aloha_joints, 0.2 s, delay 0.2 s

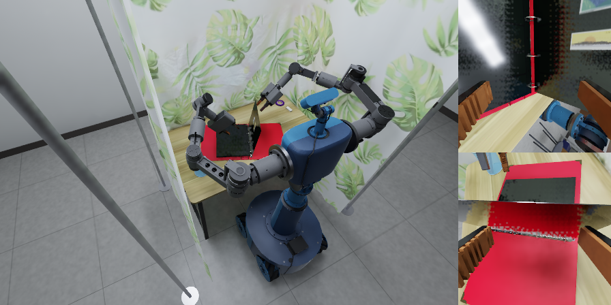R joints 16 86 -43 -49 -69 144, 493 -27 221, 2 71 -71, 95 -23 -20, 68. L joints -13 62 -57 -135 86 -8, 436 189 157, -20 -64 -74, -30 -68 67, 68. Camera -444 649 1166, 57 -28 -78, -44 -90 0
[-0.220, 1.086, -0.991, -2.348, 1.503, -0.137, 1.00, 0.279, 1.503, -0.754, -0.853, -1.197, 2.508, 1.00]

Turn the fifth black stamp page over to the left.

[-0.250, 1.113, -0.993, -2.371, 1.512, -0.174, 1.00, 0.278, 1.535, -0.709, -0.850, -1.205, 2.498, 1.00]
